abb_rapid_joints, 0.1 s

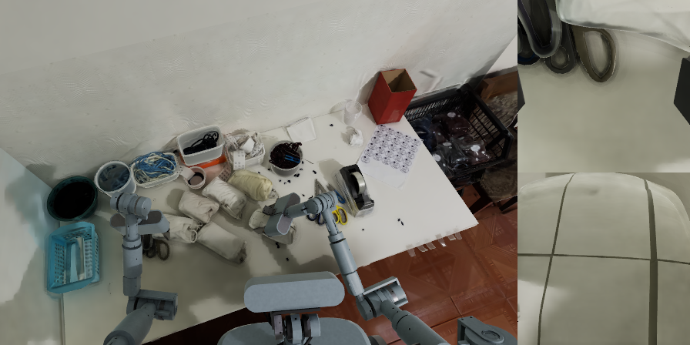R joints 156 -100 -104 -73 26 89 -38, 520 22 41, 20 51 -83, 88 -47 -7, 88. L joints -145 -90 101 -114 -10 140 -18, 456 404 133, 0 -3 -100, 0 -100 3, 88. Camera 61 53 1254, 48 -2 -88, -8 -100 -2
T_ROB_R: MoveAbsJ [156.3,-99.9,-104.3,-73.3,26.3,89.3,-38.5], vmax, fine, tool0;
T_ROB_R: g_MoveTo 88.0;
T_ROB_L: MoveAbsJ [-145.3,-89.6,101.2,-114.5,-10.3,139.7,-17.5], vmax, fine, tool0;
T_ROB_L: g_MoveTo 87.9;

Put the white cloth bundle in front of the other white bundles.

T_ROB_R: MoveAbsJ [156.3,-99.8,-104.4,-73.0,26.3,89.1,-38.8], vmax, fine, tool0;
T_ROB_L: MoveAbsJ [-145.0,-89.6,101.2,-114.9,-10.2,139.8,-17.5], vmax, fine, tool0;
T_ROB_L: g_MoveTo 86.7;
